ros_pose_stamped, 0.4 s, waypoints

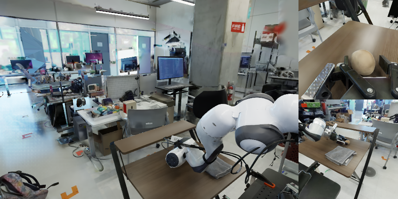R 744 -53 22, 44 -79 -41, -87 -49 0, 66. Camera 96 694 676, 79 -54 -28, -56 -83 0
pose: {position: {x: 0.7444, y: -0.0531, z: 0.0216}, orientation: {x: 0.725, y: -0.427, z: 0.467, w: 0.274}}
gripper: {position: 0.0665}

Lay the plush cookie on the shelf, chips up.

pose: {position: {x: 0.7464, y: -0.0539, z: 0.0195}, orientation: {x: 0.731, y: -0.423, z: 0.463, w: 0.270}}
gripper: {position: 0.0067}
